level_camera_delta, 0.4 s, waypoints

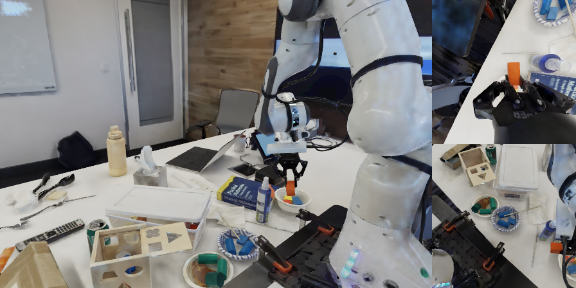R 305 471 907, 17 97 -18, -91 23 35, 31. Camera 632, 1 33 94, 100 -3 0

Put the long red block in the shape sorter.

R378451386520504519469
